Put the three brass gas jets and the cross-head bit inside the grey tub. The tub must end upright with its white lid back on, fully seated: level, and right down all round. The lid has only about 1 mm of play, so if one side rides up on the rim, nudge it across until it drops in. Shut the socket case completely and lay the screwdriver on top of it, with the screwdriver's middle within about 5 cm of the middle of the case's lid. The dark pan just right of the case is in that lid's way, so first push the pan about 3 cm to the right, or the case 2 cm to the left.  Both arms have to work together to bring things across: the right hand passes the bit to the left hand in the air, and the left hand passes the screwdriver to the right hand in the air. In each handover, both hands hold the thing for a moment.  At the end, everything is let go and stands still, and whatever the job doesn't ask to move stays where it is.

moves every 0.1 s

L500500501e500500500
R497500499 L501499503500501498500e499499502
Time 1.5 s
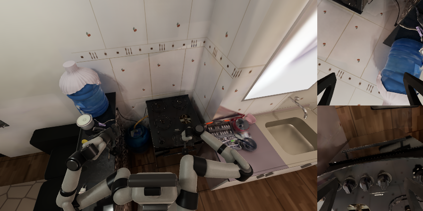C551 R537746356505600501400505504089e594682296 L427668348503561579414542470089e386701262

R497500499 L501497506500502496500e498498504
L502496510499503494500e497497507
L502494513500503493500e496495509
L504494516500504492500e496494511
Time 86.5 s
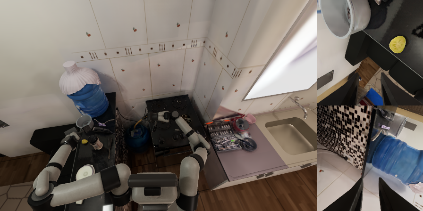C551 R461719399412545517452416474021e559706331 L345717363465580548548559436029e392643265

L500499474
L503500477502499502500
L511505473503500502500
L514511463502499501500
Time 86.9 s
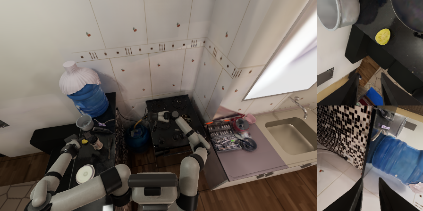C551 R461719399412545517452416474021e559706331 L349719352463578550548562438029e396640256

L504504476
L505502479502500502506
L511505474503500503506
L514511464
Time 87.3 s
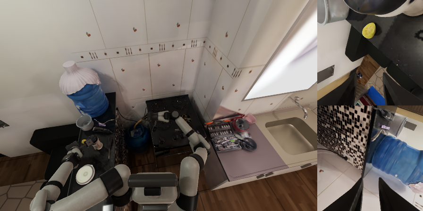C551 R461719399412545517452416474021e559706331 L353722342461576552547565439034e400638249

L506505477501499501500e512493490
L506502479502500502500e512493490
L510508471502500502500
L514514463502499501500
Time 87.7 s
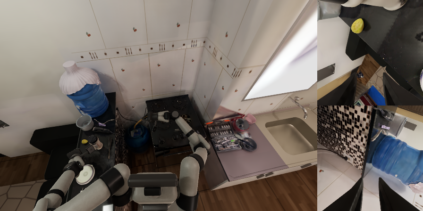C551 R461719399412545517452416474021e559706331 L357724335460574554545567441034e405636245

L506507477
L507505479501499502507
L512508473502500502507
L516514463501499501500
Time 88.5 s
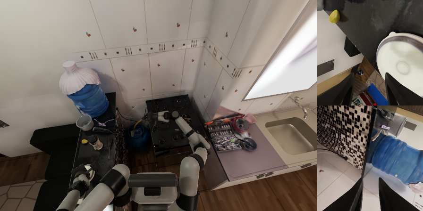C551 R461719399412545517452416474021e559706331 L367732312457570557542572445040e416636234

L506502481502499502500
L508504481502499501506
L513508476502500501506e519510479
L512510471501499501500e523512475
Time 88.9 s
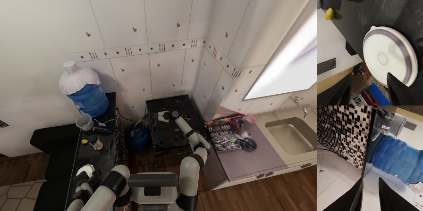C551 R461719399412545517452416474021e559706331 L372735303456567559541574446045e422637229

L506504479502499502500
L501501488
L502507492
L501511494e501515488
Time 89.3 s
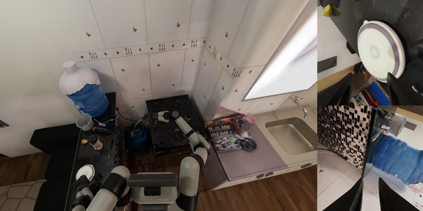C551 R461719399412545517452416474021e559706331 L373736299455566560540575448045e425639225

L502513494e502518485
L500509497
L498508496
L500510495
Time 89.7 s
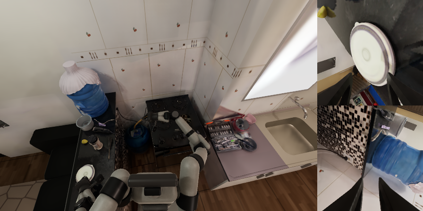C551 R461719399412545517452416474021e559706331 L374740298455566561540575448045e425643222

L500508495500499501500e502513490
L499507496e505515488
L499506496
L497504495
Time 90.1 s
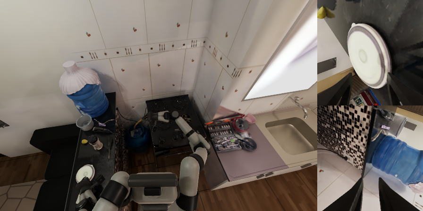C551 R461719399412545517452416474021e559706331 L374742298455565562539576449045e426647219

L499503495
L499503496
L499503496
L499503496
L499502497
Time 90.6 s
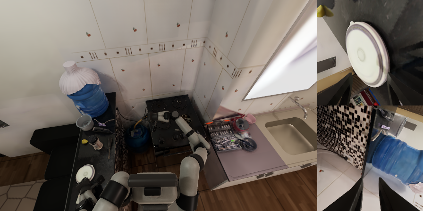C551 R461719399412545517452416474021e559706331 L374742297455565561539576449045e426648219

L500501498
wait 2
L500506500
L501511501
L501509504
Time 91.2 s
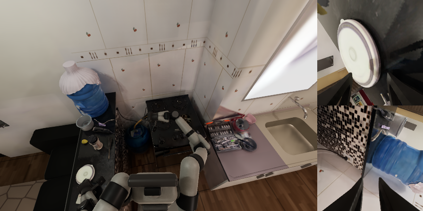C551 R461719399412545517452416474021e559706331 L374746296454566559540575447045e425650218

L500502506e502514492
L499501504e506514490
L499502501501500500496
L499503500
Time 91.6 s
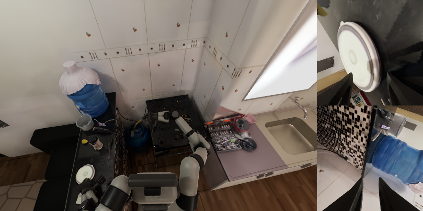C551 R461719399412545517452416474021e559706331 L374747297454565560540576448044e425653216

L501504501501500500490
L501504502501500500492e476484522
L502506501499502500490e480488519
L500500500500500500492
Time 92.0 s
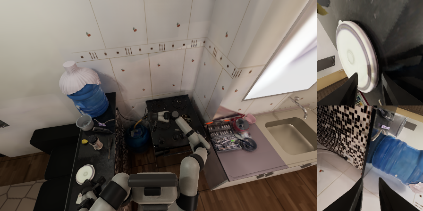C551 R461719399412545517452416474021e559706331 L374748297454565561539576449029e419649222

L500500500500500500495
hold
hold
L499498501
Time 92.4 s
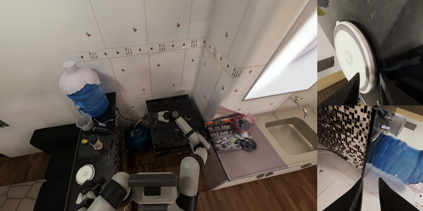C551 R461719399412545517452416474021e559706331 L374748297454565560540576448026e417648224

L499499503501500500495
L499500505501500500495
L499501505501500500493e494501504
L500502503501501500495
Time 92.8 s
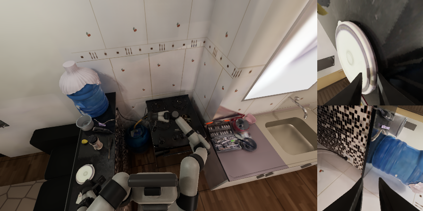C551 R461719399412545517452416474021e559706331 L373748298453564561540577450019e416648224

L501503501500501500494
L502503500
L502502501
hold
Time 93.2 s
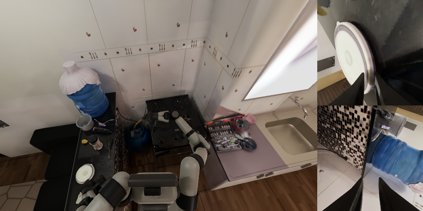C551 R461719399412545517452416474021e559706331 L373749298453564561540577450014e414647226

hold
hold
hold
hold
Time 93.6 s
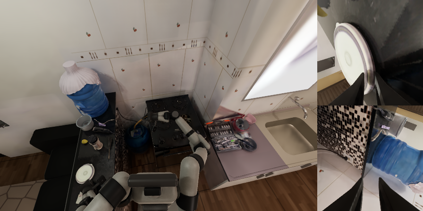C551 R461719399412545517452416474021e559706331 L373749298454564561540577450014e414647227

L500500499500500500494
L500500499500500500494
L500500500500500500492
L499500500500500500493
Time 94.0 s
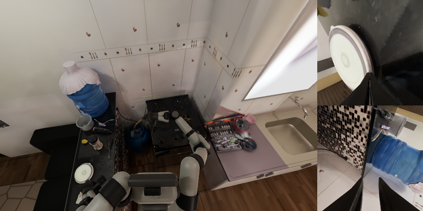C551 R461719399412545517452416474021e559706331 L373749298453563562539577450000e414647227

hold
hold
hold
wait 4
L501492500
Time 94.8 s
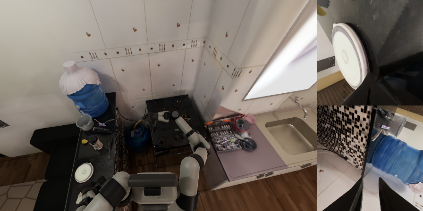C551 R461719399412545517452416474021e559706331 L373749297453565561540576449000e415647227

L502483499
L501479498496501498507e528486489
L500483496491502495507e529483492
L497483495488502493512
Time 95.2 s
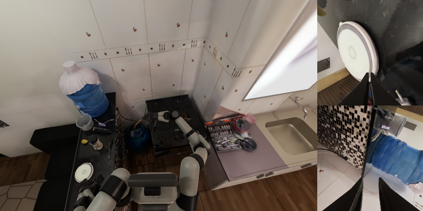C551 R461719399412545517452416474021e559706331 L373743297457570557542571444002e422642225

L499484495485503491509
L500485494485504491512
L500486493485503491508
L499486494484503491512
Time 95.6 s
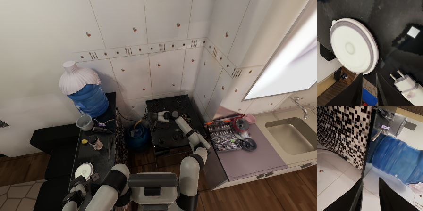C551 R461719399412545517452416474021e559706331 L372736295472588539547548426019e428632229

L500485496485504490509
L500485496485504490512
L499485495484504491508
L498485496485504491512
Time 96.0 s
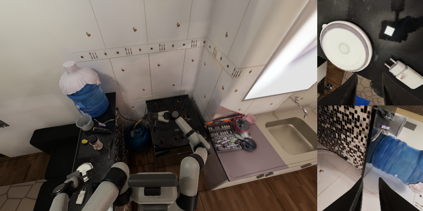C551 R461719399412545517452416474021e559706331 L373731294486597522548526416032e428628233

L497486495485503491508
L497486495484504491511
L499486498484505490508e485500508
L500493499491503494505e490503502
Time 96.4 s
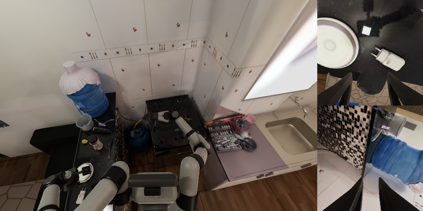C551 R461719399412545517452416474021e559706331 L372725291501600497546497411046e424626237

L500497503
L500498503
L501499503
L501499503
L500499503
L500499502
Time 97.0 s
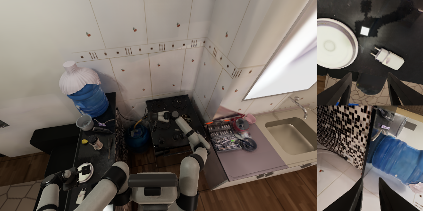C551 R461719399412545517452416474021e559706331 L372724291502600497545496411047e423627237

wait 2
L498504503508499505500
L498508506515498509500
L500511502516497509500
L496509504516496510500
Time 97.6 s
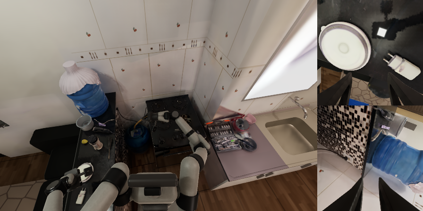C551 R461719399412545517452416474021e559706331 L371727295491598517545520413047e426629232

L496509503516496511500e511515480
L498509504517496510500e509516480
L497508505518496510500
L495508505517497511500
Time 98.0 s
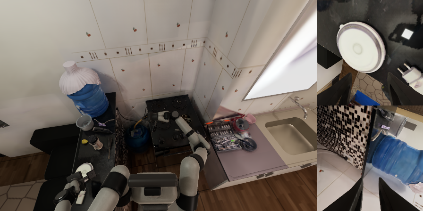C551 R461719399412545517452416474021e559706331 L371731297479590538545544422047e429634226

L496510503516496510500
L494509503516496511500
L495509504516497511500
L496509504516497510500
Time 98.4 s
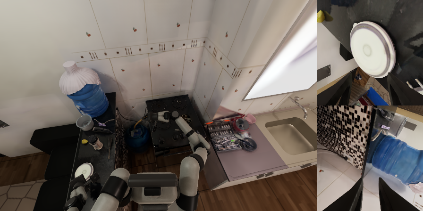C551 R461719399412545517452416474021e559706331 L370735299464574557540568438047e428641222

L496511503509498507500e486514498
L497511502503500503500e487509501
L498509502501500502500
L499509499
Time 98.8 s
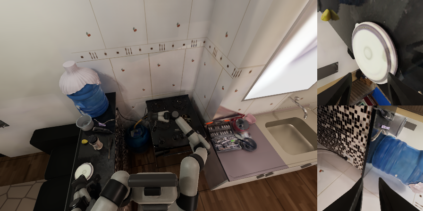C551 R461719399412545517452416474021e559706331 L370739300459566564537576446047e424646221

L499509499501499501500
L497508499
L498509498500499501500e499514492
L498506499e502514491
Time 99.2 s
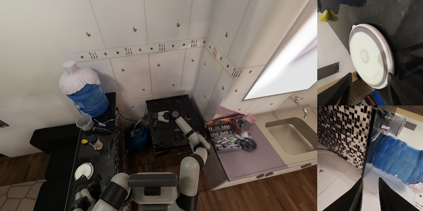C551 R461719399412545517452416474021e559706331 L370741301459564565536577448047e422649220

L498504498
L497503495
L498504494
L498504494
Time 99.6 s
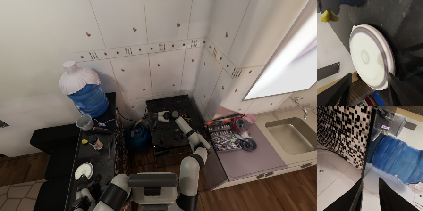C551 R461719399412545517452416474021e559706331 L370742301458563565536577448047e422651219

L499503496
L499502498
L499501498
hold
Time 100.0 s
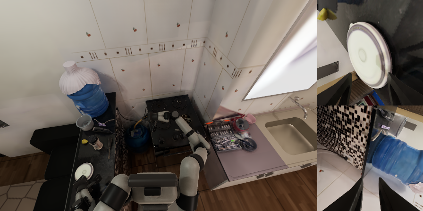C551 R461719399412545517452416474021e559706331 L369742300458564564536577447047e423651218

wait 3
L500504500500501501494
L501507499500501501494
L501508500
L500505503e501513494
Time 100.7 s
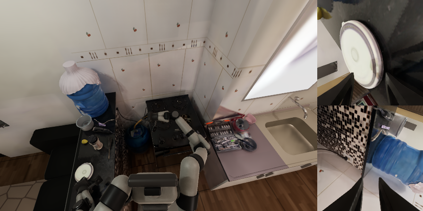C551 R461719399412545517452416474021e559706331 L370746299458564564536576446041e422653218

L500502503e504513492
L500501502
L500502501
L500505500500500500493
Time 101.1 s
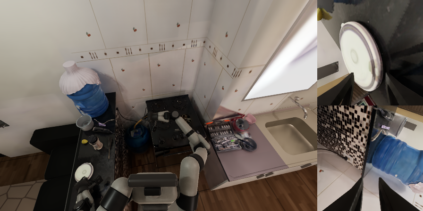C551 R461719399412545517452416474021e559706331 L369747299458564564535577447039e423656216

L500505501500500500493e503511494
L500501503e503510495
L500499502
hold
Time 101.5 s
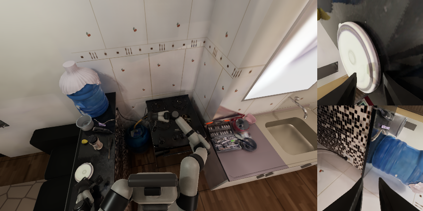C551 R461719399412545517452416474021e559706331 L369747300458564564535577447034e423658216

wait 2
L500502501501500500493
L501503501501500500493
L501505500499500500489e476478525
L502506499498501500493
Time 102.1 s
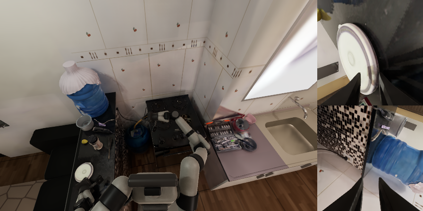C551 R461719399412545517452416474021e559706331 L369748300458563565535578448023e417653221

L500505499499500500490
L500505499499500500494
L500503500
hold
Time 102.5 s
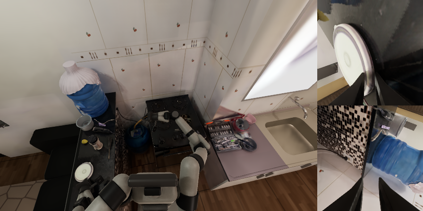C551 R461719399412545517452416474021e559706331 L370749300458564565535577447014e412650227

hold
hold
hold
hold
hold
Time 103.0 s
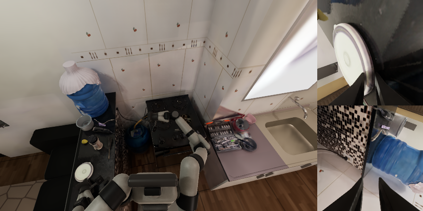C551 R461719399412545517452416474021e559706331 L370750300458564565535577447014e412649227

hold
L500500499500500500494
L500500500500500500494
L500501499500500500492
L500501499500500500495
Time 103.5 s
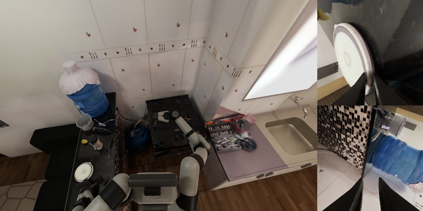C551 R461719399412545517452416474021e559706331 L369749300458563565535578447011e412649227

L500500500500500500492
L501500500500500499495
L500500500500500500495
L501501499500500499495
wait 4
L500498500
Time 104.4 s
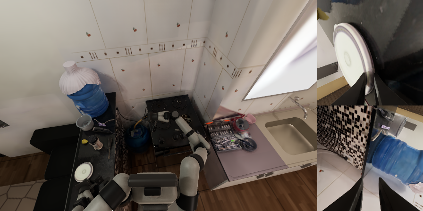C551 R461719399412545517452416474021e559706331 L369749300457563565535577447011e412649228

L500497500
L502496500e513508484
L502496501e517511479
L502490503
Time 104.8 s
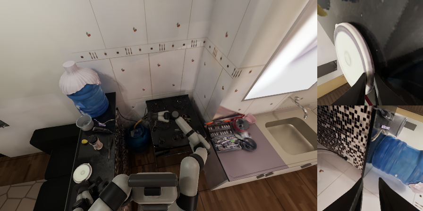C551 R461719399412545517452416474021e559706331 L368748298457565563536576446010e416650223

L504486504
L503476505503501502490e523498487
L502470503504501503491e529498483
L502465502506500503491
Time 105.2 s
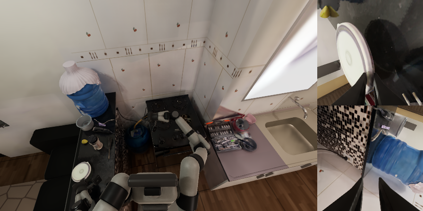C551 R461719399412545517452416474021e559706331 L369739299456561565534579449010e424649219

L500463503506500504491
L498466510505502503491
L493468518504503502491
L489475528502504501491
